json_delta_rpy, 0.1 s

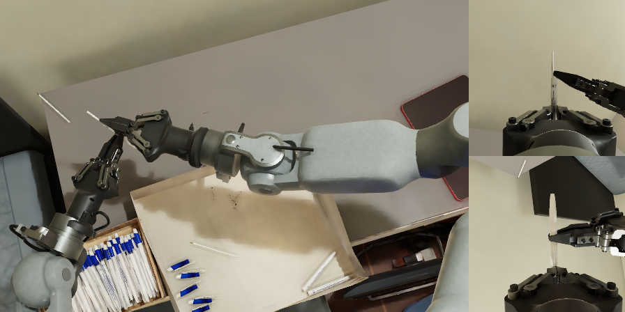R 539 90 273, 59 80 -14, -79 60 10, 1. L 522 76 224, 77 -64 -4, -54 -68 50, 9. Camera 152 -24 1248, 25 -8 -96, -32 -95 0

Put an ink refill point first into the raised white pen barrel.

{"right": {"grip": 0.14}, "left": {"position": {"x": -1.0, "y": -1.6, "z": -0.2}, "grip": 0.00}}
